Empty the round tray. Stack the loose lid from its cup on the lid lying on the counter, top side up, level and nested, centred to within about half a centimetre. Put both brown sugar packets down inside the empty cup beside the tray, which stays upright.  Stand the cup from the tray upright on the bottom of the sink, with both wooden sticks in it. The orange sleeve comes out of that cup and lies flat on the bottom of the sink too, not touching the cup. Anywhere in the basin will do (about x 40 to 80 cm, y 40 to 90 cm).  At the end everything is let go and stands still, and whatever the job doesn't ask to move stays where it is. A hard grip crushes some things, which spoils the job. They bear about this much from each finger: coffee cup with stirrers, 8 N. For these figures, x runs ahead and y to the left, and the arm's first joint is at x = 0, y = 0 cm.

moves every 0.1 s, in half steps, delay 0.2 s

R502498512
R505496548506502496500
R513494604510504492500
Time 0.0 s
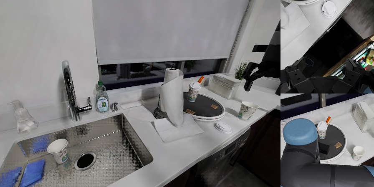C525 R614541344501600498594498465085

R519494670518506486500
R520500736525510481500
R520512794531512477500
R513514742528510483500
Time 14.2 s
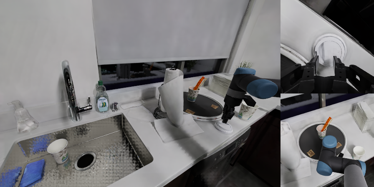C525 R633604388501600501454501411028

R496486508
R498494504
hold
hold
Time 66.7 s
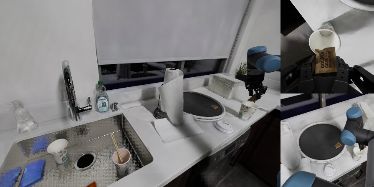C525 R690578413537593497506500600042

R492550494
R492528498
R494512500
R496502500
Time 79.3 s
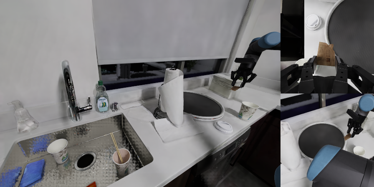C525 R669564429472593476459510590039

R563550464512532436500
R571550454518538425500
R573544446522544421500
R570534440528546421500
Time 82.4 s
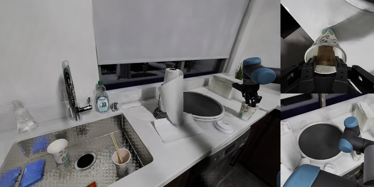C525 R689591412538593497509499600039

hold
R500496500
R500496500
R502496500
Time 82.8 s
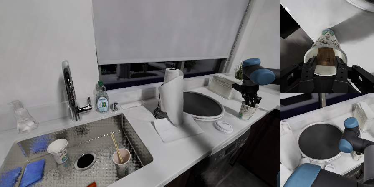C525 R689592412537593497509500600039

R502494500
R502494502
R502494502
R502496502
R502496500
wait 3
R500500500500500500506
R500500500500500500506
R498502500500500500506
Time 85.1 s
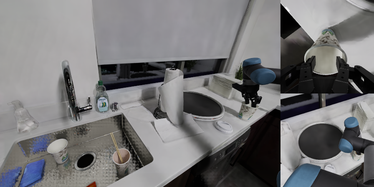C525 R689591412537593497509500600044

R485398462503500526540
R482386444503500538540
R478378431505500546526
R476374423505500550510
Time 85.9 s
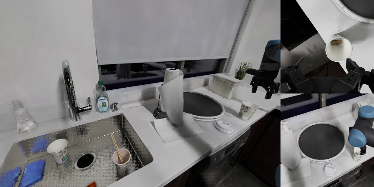C525 R685568401513599498508501600085

R495462480502500514500
R500478490502500506500
R502486496
R504490498
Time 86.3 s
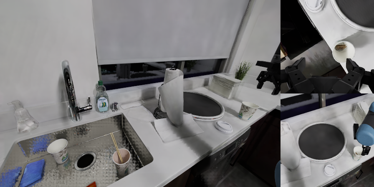C525 R683560396501600499508500600085

R504492498
R504496500
hold
hold
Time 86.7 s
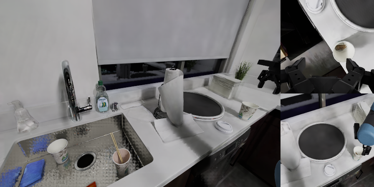C525 R683559395500600500508500600085

hold
hold
hold
hold
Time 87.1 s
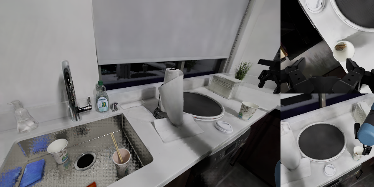C525 R683559395500600500508500600085

hold
hold
hold
hold
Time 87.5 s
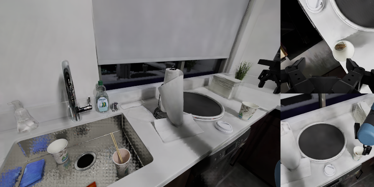C525 R683559396500600500508500600085

hold
hold
hold
hold
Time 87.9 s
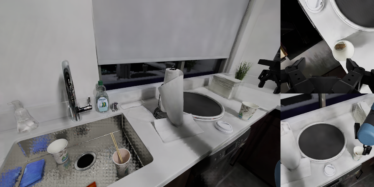C525 R683559396500600500508499600085

done
